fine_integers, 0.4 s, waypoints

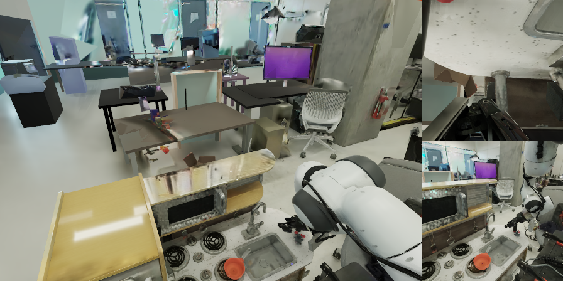R 646 -158 95, 72 21 -66, -27 96 1, 56. Camera 37 474 991, 82 -32 -47, -36 -93 0
64616,-15843,9533,-3025,22794,1519,5582

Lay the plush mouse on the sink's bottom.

61774,-18123,9367,643,27126,-90,5597
